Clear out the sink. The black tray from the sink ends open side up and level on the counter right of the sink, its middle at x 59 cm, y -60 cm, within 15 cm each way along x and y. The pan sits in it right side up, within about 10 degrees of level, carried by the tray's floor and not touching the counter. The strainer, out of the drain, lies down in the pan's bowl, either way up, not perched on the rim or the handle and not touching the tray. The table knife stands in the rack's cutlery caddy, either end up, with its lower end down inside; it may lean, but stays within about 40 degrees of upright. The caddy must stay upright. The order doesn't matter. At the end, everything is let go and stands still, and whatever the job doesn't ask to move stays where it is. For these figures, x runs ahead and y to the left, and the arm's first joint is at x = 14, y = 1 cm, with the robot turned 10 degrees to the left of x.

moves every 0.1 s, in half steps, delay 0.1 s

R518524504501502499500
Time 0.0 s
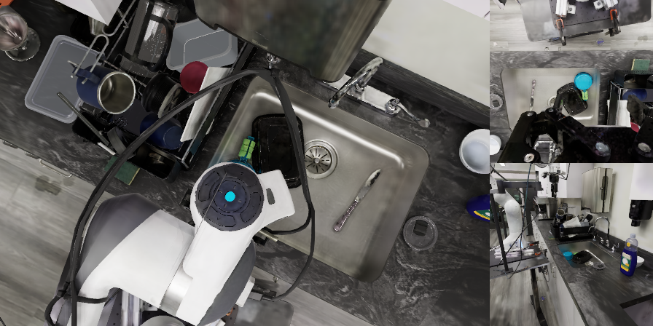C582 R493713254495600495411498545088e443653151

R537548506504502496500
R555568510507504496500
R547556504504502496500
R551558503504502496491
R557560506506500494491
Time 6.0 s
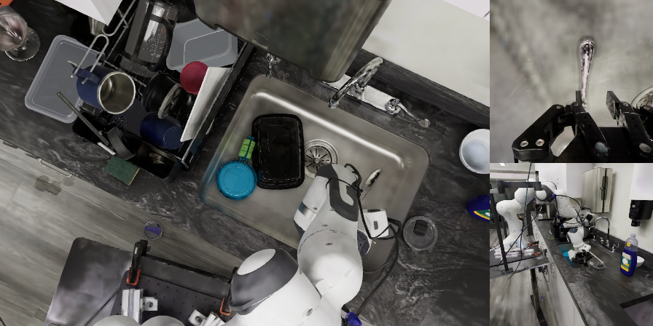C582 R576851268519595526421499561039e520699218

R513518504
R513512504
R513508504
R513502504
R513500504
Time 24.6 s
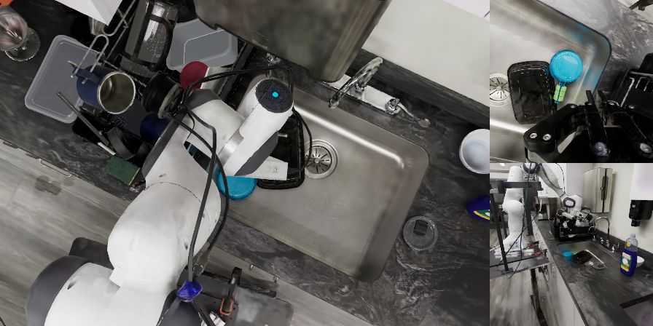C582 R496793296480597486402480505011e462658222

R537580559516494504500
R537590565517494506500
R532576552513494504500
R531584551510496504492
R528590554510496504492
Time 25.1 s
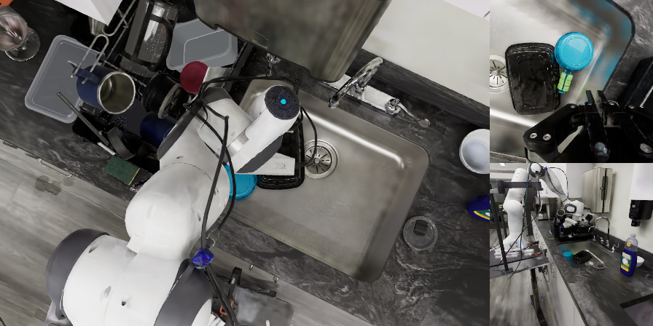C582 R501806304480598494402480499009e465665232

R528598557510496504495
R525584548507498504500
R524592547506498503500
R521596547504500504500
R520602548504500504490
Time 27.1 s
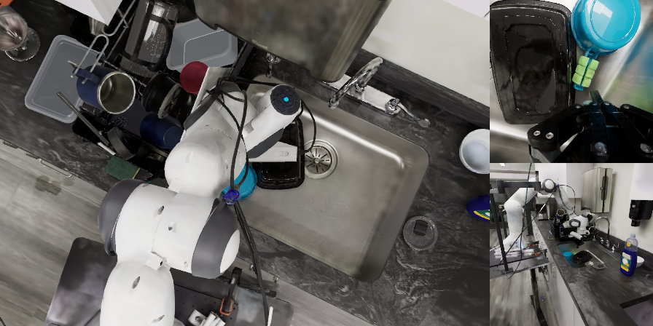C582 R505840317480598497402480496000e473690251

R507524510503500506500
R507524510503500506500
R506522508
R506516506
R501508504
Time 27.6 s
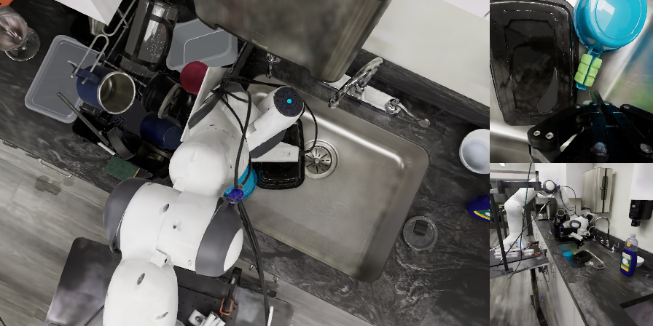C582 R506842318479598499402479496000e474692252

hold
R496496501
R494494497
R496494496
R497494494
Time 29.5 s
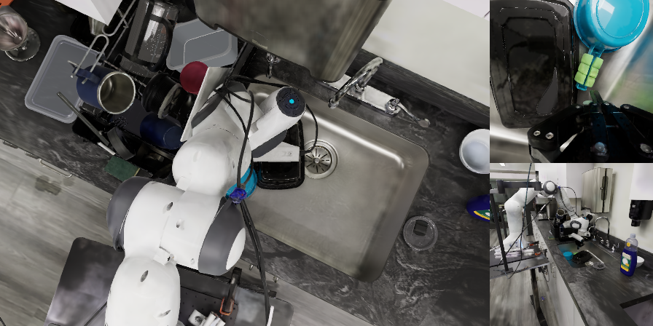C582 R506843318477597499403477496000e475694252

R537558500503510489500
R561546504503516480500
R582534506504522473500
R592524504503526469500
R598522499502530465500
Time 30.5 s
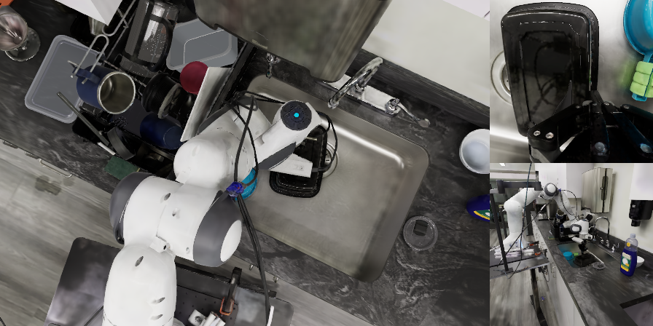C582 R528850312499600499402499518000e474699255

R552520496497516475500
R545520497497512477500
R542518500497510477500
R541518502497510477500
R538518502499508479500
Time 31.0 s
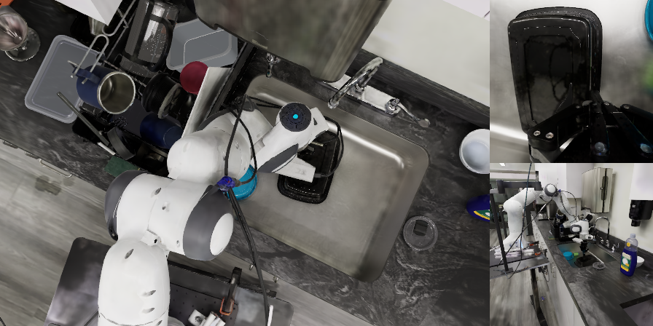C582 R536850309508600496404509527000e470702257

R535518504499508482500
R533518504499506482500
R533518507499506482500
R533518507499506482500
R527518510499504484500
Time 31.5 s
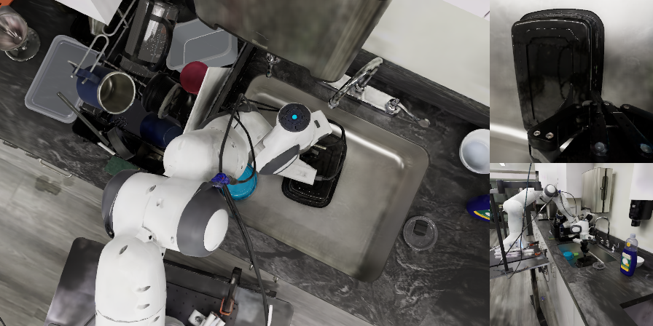C582 R540850306513599493406515532000e469703258

R523518514500502486500
R518518516501500487500
R516518516500500489500
R514518514500500489500
R514516514500500489500
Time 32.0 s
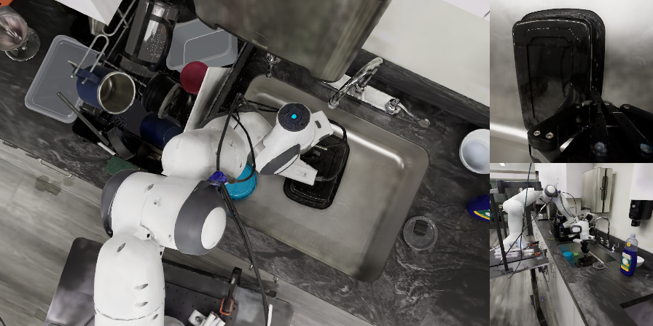C582 R541850306515599492407517533000e468705259

R511516514501498490500
R507516510501498493500
R506516503
R504514499
R503504500
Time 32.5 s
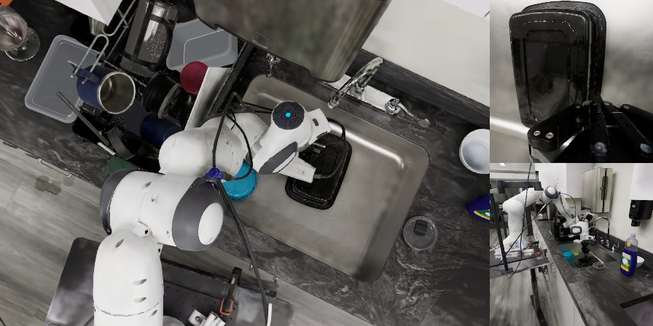C582 R543852308520598493408521533000e467707260

R500496503
R499490504
R497490503
R497492500
R497492497
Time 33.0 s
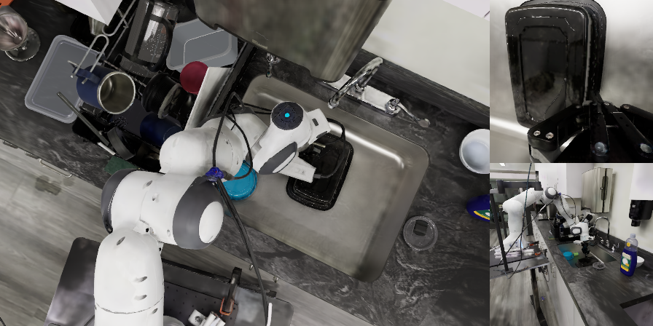C582 R543853308521598493408522533000e467709260

R497492497
R497494497
R496494496
R494496494
R494498494
R493500493
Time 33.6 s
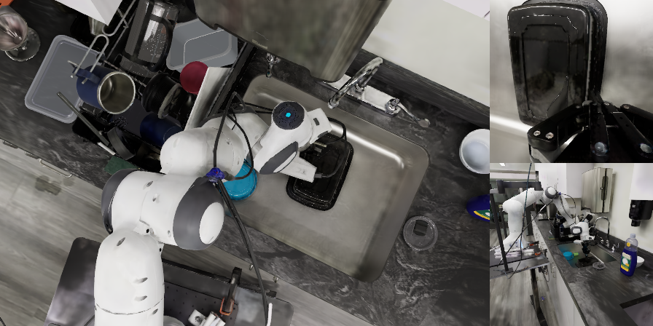C582 R544852309521598493408522533000e467708260

R493502496
R493502499
R494502500
hold
hold
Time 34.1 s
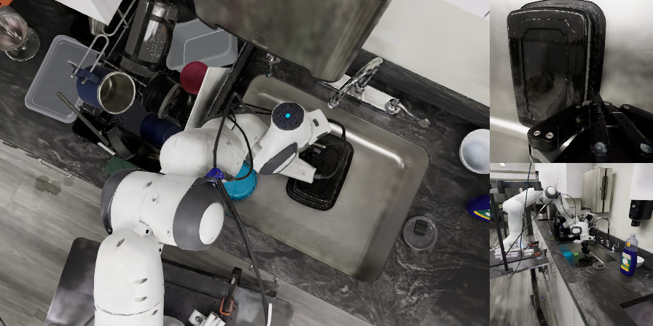C582 R543852308520598493408522533000e467707260

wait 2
R525500483496508493500
R550500465492514483500
R558502459490516479500
R569504448487516473500
R574508444486514469500
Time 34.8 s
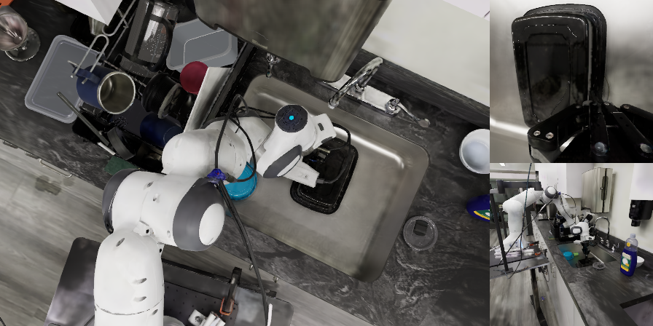C582 R547851304523597491410524537000e467708260

R565510452486510469500
R567508448485506467500
R568506444486502466500
R562504452487500467500
R558500453492496469500
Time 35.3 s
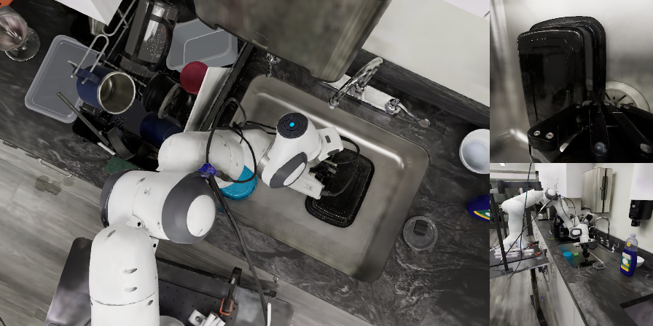C582 R558853291534592479418540541000e464714261

R551498461493492470500
R545496466494490472500
R540494472494490475500
R537492480497490477500
R530490493497490480500
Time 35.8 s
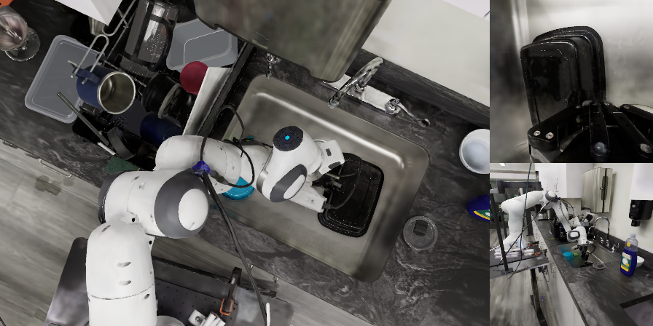C582 R563854282542587475421549538000e461718262

R533488501500492483500
R534486506501494484500
R537486509501496484500
R538488507501496487500
R541492507501496487500
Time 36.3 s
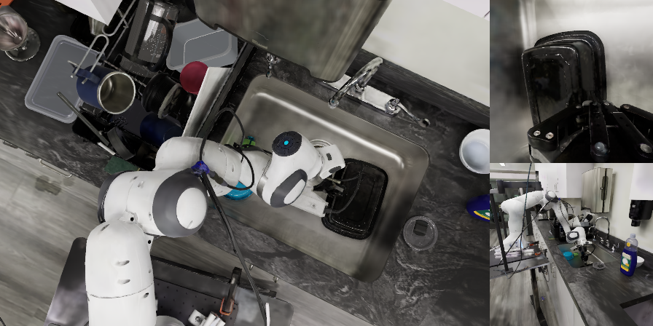C582 R565854278545586475423552537000e460719263

R541494507501496487500
R537496509501496487500
R532496513503494489500
R528496517503494489500
R527496518503494489500
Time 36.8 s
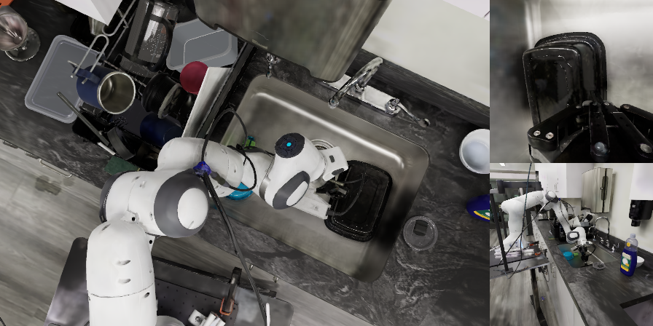C582 R567853277546585474423553537000e461720263

R527496518501494490500
R527496518501494490500
R523498517501496490500
R518500513501496493500
R514498506500498494500
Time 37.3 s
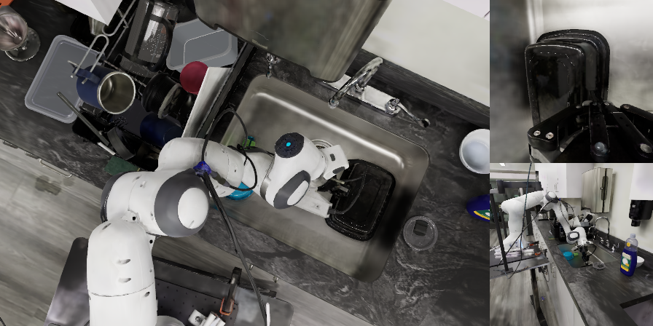C582 R569853278548584476424554536000e461720263

R513498499
R510496496
R510496493
R510496493
R510496493
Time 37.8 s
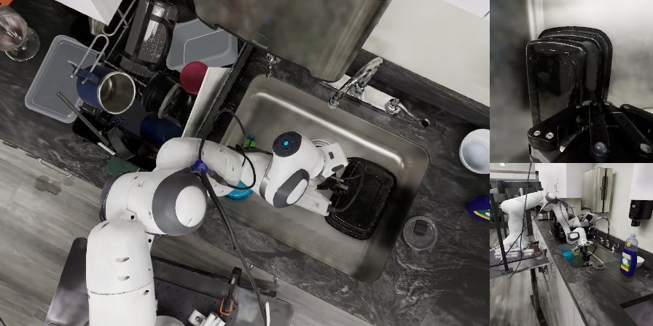C582 R570853280550583476425555536000e460722263

R508496494
R508496494
R508496494
R509496492
R509496492
R510480493497500494530
R511462494494500489530
R524442487490502482540
R538428473486502477539
R554426458485504476533
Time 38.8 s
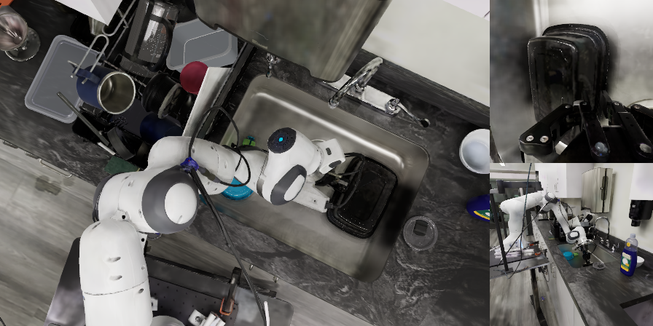C582 R570848282555580477428560535026e456723263

R564434445483504477524
R560448438483506480511
R550460439486506486500
R534468449487506490492
R527474453490506493500
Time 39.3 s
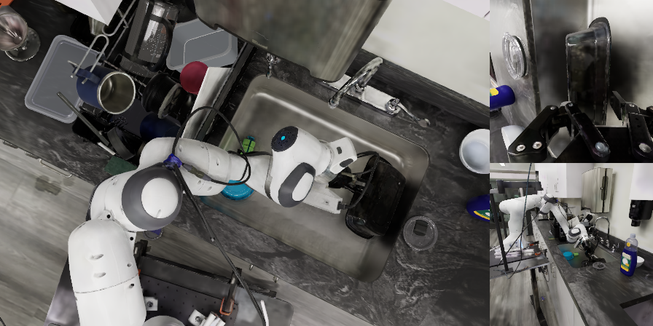C582 R583835278567569472438572530050e451726264

R523472460492506494493
R520468463492506494500
R504480473493504499460
R492494480496504501460
R479506484497504506460
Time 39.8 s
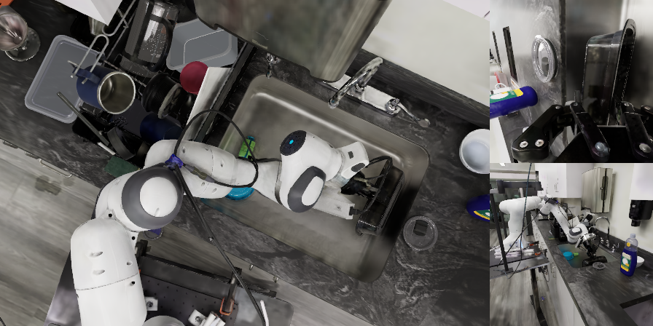C582 R592827272572561469445579526036e451729264

R475510489499506507469
R473510490499506507479
R473510490499506507488
R475510489499506507492
R476510490499504507492
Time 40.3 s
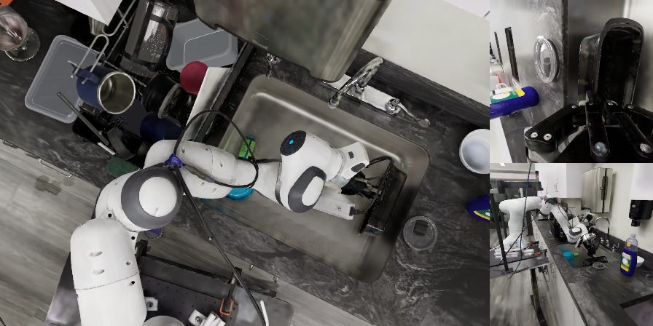C582 R592827272573561468445579526008e451730264

R479510490499504507492
R483510491501504507492
R487510496501502507492
R490510499
R493510501
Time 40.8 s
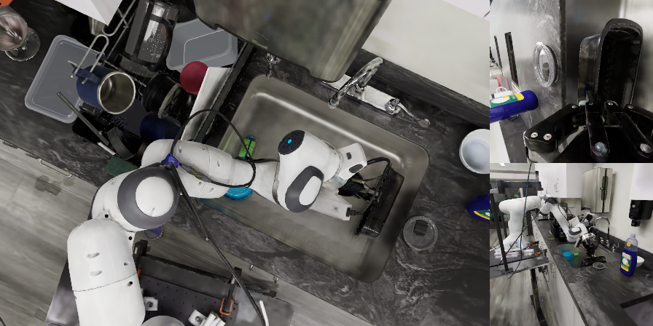C582 R590827271571562466445579527008e450728264

R497510503
R497510503
R500508503
R500508503
R501508504
R501508504
R501508504
R501508504
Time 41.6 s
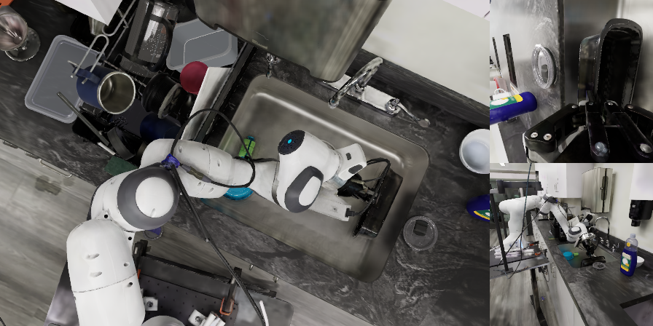C582 R589827270570563466444578527008e450726263

R501508504
R501508504
R501508504
R501508504
R501508504
R494462506507504501492
R486414506514510503492
R480370503523516503492
R479330499528522503492
R483356491521518501492
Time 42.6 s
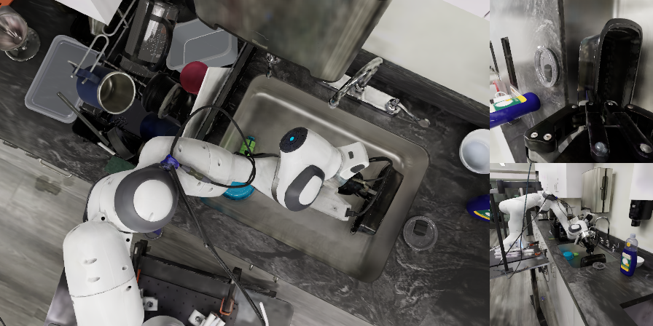C582 R588820272568566467444575535008e450719263

R480364480525522503492
R482374470531526503492
R487370462537532500492
R489368458542536500492
R490376456547540502492
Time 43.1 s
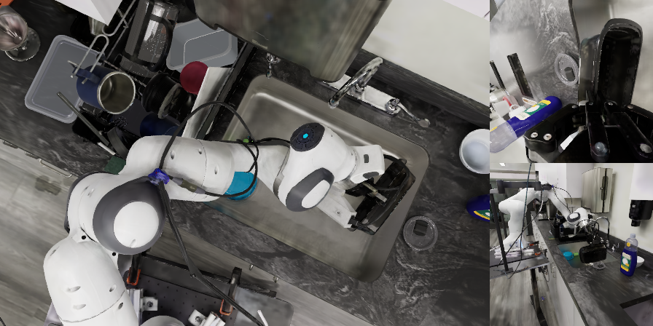C582 R585801270561573470447566553008e449699258

R490386453548540503492
R497402449549542502492
R503416446549542502492
R514434441549542502492
R526448435549542502492
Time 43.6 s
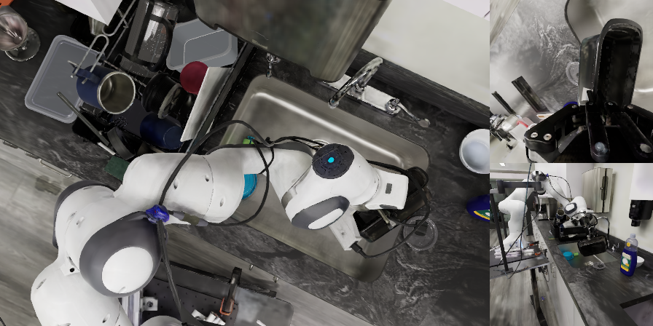C582 R585784260551583479461545580008e452680247

R541464428550542499492
R554472421550544499492
R564478420550542496492
R567484420550542496492
R568484418550540496492
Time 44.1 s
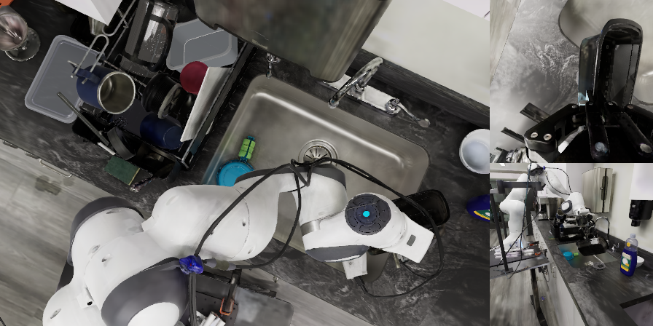C582 R590783246542590490482519596008e463669237

R568486415548538494492
R570484414548538494492
R571486413545538494492
R571488410544540496492
R571492404541540496492
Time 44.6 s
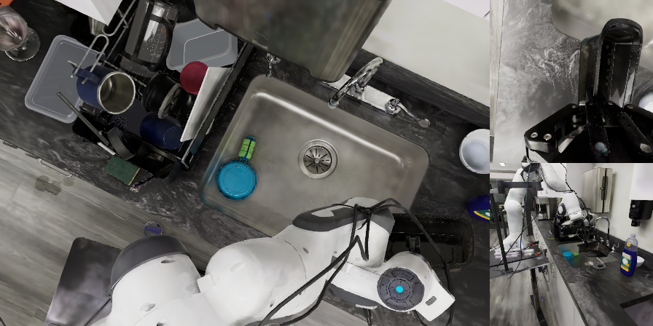C582 R598784234539592507503491600008e479662223

R568502401538540499492
R564510400538540502492
R560522401538540504492
R560530401538540504492
R557544404538540504492
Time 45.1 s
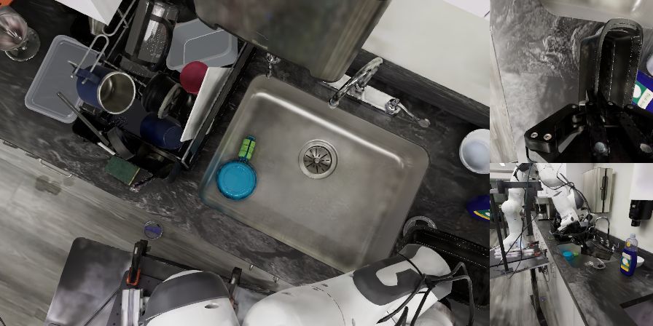C582 R610782218542587526527461588008e490661210

R557558407537540506492
R551578415534538509492
R545590424528536509492
R540592432520532509492
R528580446510524507492
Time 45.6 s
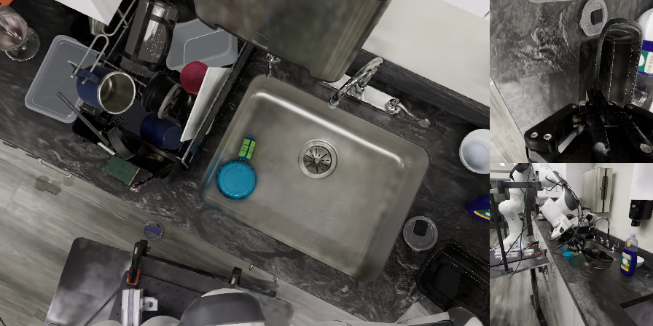C582 R618786208547579540544440567008e498664204

R523576452507520507492
R520570455506518506492
R517568452506518506492
R516568448506518506492
R513566448503518506492
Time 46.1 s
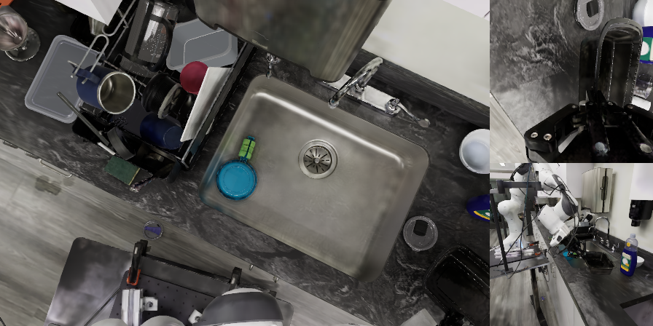C582 R620791206548576543550435558008e503668203

R513566448503516506492
R511564449503516506492
R510566451503516506492
R509562452500514506492
R506558455496510504492
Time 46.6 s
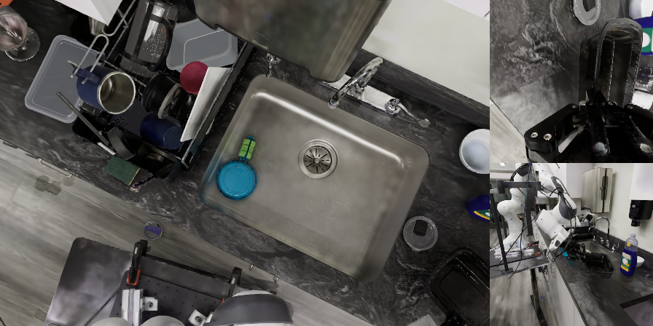C582 R622794204550573546554432550008e507671202

R503552458494510506492
R503550460493508504492
R500550460493508504492
R500550458494510506492
R500548460493508504492
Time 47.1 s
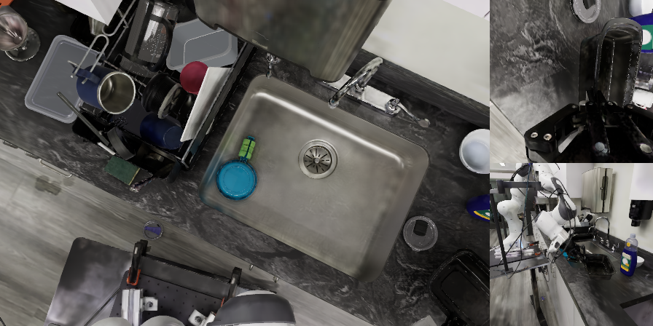C582 R623796203550573546555432549008e508672203

R500538469493506504492
R501524482494502503492
R501510493
hold
R499494504
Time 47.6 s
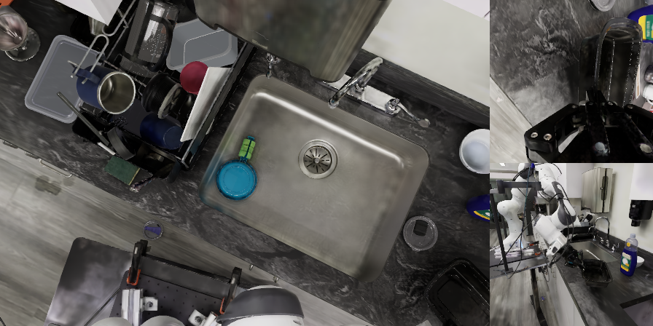C582 R623802198550576542557435549008e511675204

R496494504
R493494504
R493496504
R493496501
R494498500
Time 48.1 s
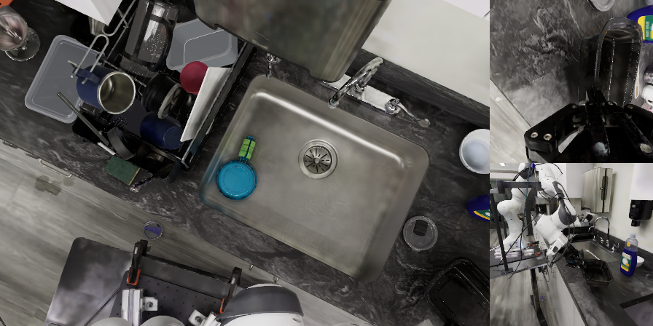C582 R624801199550576542557435550008e511676204

R493498499
R493498499
R494498500
R496496501
R496494501
R497494503
